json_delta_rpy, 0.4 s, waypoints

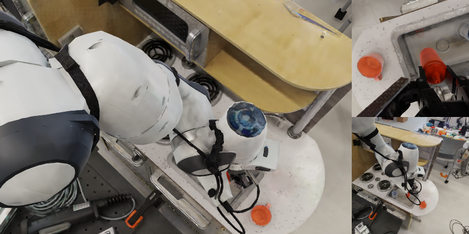R 539 -202 142, 1 -3 -100, 22 97 -2, 31. Camera 267 -284 1062, 29 29 -91, 71 -71 0

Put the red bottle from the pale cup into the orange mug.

{"arm": {"position": {"x": 2.1, "y": -119.1, "z": -5.2}, "rotation": {"roll": 1.4, "pitch": 0.1, "yaw": -15.3}, "grip": 0.00}}
